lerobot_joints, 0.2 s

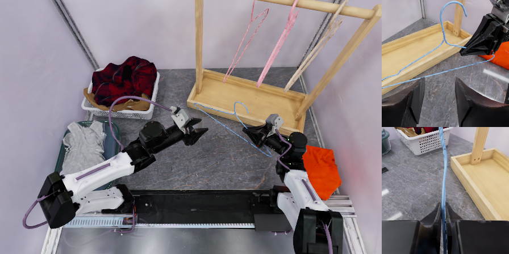R joints -6 49 12 37 -55 0, 260 -187 186, 64 76 0, 76 -64 -1, 4. L joints -51 63 40 21 8 1, 230 -9 278, 53 -85 -2, -85 -53 0, 40. Camera -162 1 967, 49 4 -87, 1 -100 -4
{"right_j1.pos": -5.6, "right_j2.pos": 49.3, "right_j3.pos": 11.9, "right_j4.pos": 36.8, "right_j5.pos": -54.8, "right_j6.pos": 0.1, "right_grip.pos": 4, "left_j1.pos": -50.8, "left_j2.pos": 62.6, "left_j3.pos": 40.0, "left_j4.pos": 21.3, "left_j5.pos": 7.6, "left_j6.pos": 0.6, "left_grip.pos": 47}

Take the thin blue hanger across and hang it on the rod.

{"right_j1.pos": -3.2, "right_j2.pos": 51.4, "right_j3.pos": 12.3, "right_j4.pos": 37.4, "right_j5.pos": -63.2, "right_j6.pos": -1.2, "right_grip.pos": 0, "left_j1.pos": -41.2, "left_j2.pos": 54.5, "left_j3.pos": 32.8, "left_j4.pos": 21.0, "left_j5.pos": 27.7, "left_j6.pos": 1.4, "left_grip.pos": 52}
